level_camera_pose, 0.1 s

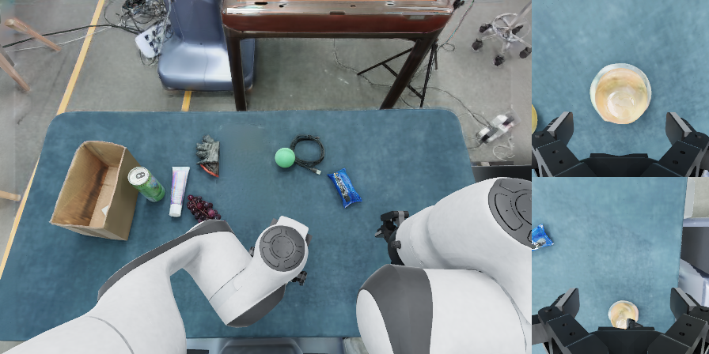R 224 562 69, 0 100 1, 0 1 -100, 85. L 27 766 72, 0 100 0, 91 0 -42, 85. Camera 870, 1 92 39, 100 -1 0
R556641267500600501500501400085 L507691268500600500591500458085

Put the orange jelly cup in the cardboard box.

L507695268
